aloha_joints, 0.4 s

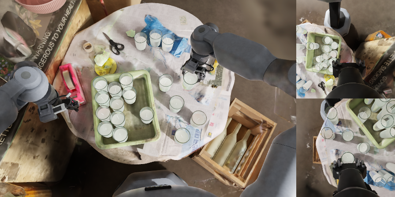R joints -140 -58 85 73 9 19 -67, 556 -222 119, -1 0 -100, 58 82 -1, 67. L joints 116 24 -76 -108 3 -37 69, 404 314 211, 0 0 -100, -25 97 0, 77. Camera 130 19 1038, 35 -3 -94, -10 -100 0
[2.018, 0.423, -1.335, -1.885, 0.045, -0.652, 1.212, 0.86, -2.442, -1.020, 1.475, 1.278, 0.165, 0.328, -1.162, 0.74]

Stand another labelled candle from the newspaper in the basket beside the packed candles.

[2.018, 0.423, -1.335, -1.885, 0.045, -0.652, 1.212, 0.85, -2.341, -1.032, 1.514, 1.302, 0.264, 0.268, -1.278, 0.59]
